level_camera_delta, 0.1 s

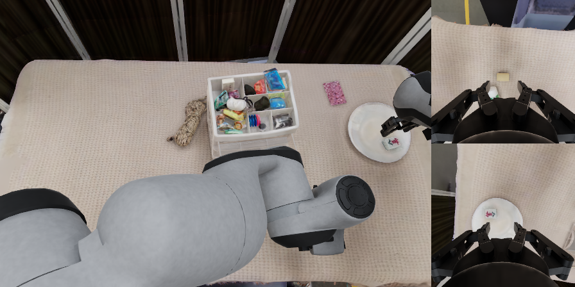R 532 750 328, 0 100 -1, -97 0 -23, 59. L 230 780 81, 0 100 -1, -100 0 -5, 66. Camera 860, 2 94 35, 100 -2 0

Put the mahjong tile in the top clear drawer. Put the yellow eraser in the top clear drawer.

R516511499500499500499 L500500500500500500501
